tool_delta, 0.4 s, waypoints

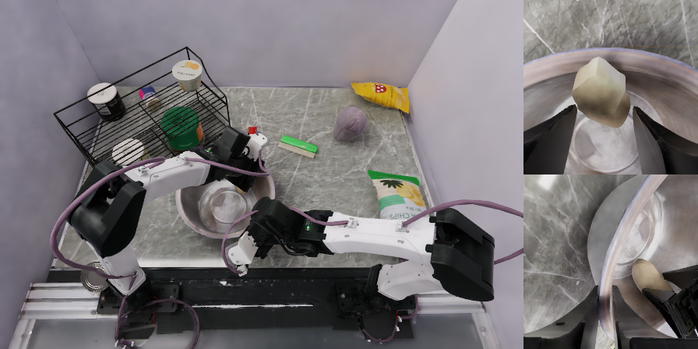R -8 760 291, -61 76 22, -54 -61 58, 15. L -37 785 455, 39 80 45, 77 -1 -63, 60. Camera 861, 2 86 51, 100 -2 0

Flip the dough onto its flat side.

R500500500500500500492 L482502500499458500500
